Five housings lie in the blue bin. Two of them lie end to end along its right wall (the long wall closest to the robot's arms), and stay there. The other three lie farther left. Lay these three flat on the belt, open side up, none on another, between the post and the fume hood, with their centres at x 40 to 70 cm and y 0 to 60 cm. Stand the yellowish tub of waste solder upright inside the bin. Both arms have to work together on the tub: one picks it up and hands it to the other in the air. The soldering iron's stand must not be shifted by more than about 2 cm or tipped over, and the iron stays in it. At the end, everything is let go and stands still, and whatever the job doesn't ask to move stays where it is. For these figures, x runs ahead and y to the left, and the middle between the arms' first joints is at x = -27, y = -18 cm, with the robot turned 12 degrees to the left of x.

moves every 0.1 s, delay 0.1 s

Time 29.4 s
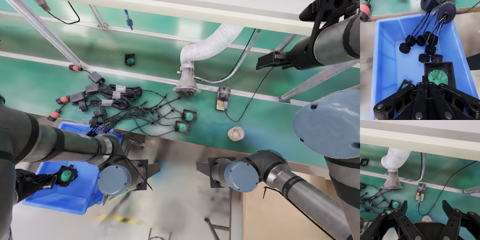C572 R579586329498588548600500503088 L344678236510593537597500474003

L547473603501499500497
L548477605
L549480606501498499497
L550482606
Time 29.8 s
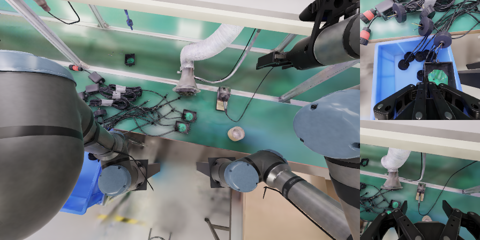C572 R579586329498588548600500503088 L355670260509592537597501475003

L551485607
L551487607
L552490607501499500497
L553492607
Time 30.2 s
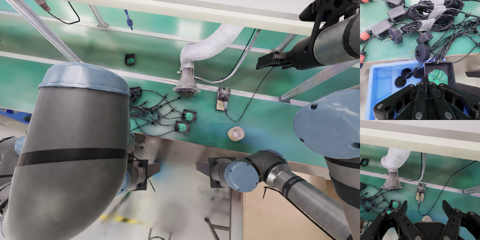C572 R579586329498588548600500503088 L364667282509592537597500476003

L554495607501498500497
L555498606
L556501606
L556502606501498499497
